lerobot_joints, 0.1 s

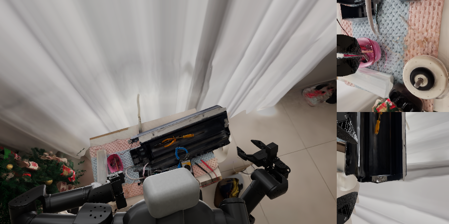R joints 5 -6 -47 -129 31 48 93, 370 -436 213, 74 34 -58, 38 -92 -5, 92. L joints -48 85 -97 -149 -74 9 -79, 242 292 107, 33 24 -91, -29 94 14, 0. Camera 74 10 1312, 41 -3 -91, -3 -100 1
{"right_j1.pos": 4.7, "right_j2.pos": -6.3, "right_j3.pos": -47.0, "right_j4.pos": -128.7, "right_j5.pos": 30.8, "right_j6.pos": 47.9, "right_j7.pos": 93.2, "right_grip.pos": 100, "left_j1.pos": -47.6, "left_j2.pos": 85.3, "left_j3.pos": -97.5, "left_j4.pos": -149.2, "left_j5.pos": -73.7, "left_j6.pos": 8.5, "left_j7.pos": -79.4, "left_grip.pos": 0}

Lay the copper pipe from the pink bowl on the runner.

{"right_j1.pos": 4.7, "right_j2.pos": -6.3, "right_j3.pos": -47.0, "right_j4.pos": -128.7, "right_j5.pos": 30.8, "right_j6.pos": 47.9, "right_j7.pos": 93.2, "right_grip.pos": 100, "left_j1.pos": -47.5, "left_j2.pos": 85.3, "left_j3.pos": -97.5, "left_j4.pos": -149.2, "left_j5.pos": -73.9, "left_j6.pos": 8.6, "left_j7.pos": -79.5, "left_grip.pos": 0}
